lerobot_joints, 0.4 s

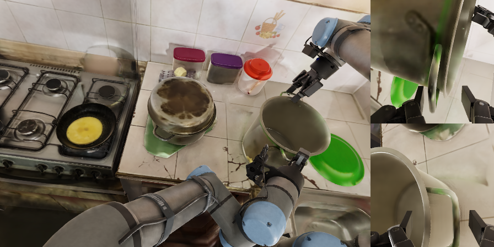R joints -113 -110 -86 -97 117 -85, 480 -599 196, -14 55 -82, 80 -43 -42, 70. L joints -158 -137 -85 22 98 -105, 241 -474 207, 47 -82 -32, 33 -17 93, 47. Camera 80 3 751, 52 -26 -81, -27 -95 13
{"right_j1.pos": -112.9, "right_j2.pos": -110.4, "right_j3.pos": -85.9, "right_j4.pos": -96.5, "right_j5.pos": 117.2, "right_j6.pos": -85.5, "right_grip.pos": 80, "left_j1.pos": -157.8, "left_j2.pos": -136.9, "left_j3.pos": -84.7, "left_j4.pos": 22.4, "left_j5.pos": 97.5, "left_j6.pos": -104.8, "left_grip.pos": 54}

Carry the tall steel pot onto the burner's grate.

{"right_j1.pos": -112.5, "right_j2.pos": -110.3, "right_j3.pos": -86.6, "right_j4.pos": -95.8, "right_j5.pos": 117.4, "right_j6.pos": -85.2, "right_grip.pos": 80, "left_j1.pos": -157.7, "left_j2.pos": -137.4, "left_j3.pos": -83.9, "left_j4.pos": 22.1, "left_j5.pos": 97.4, "left_j6.pos": -104.7, "left_grip.pos": 55}
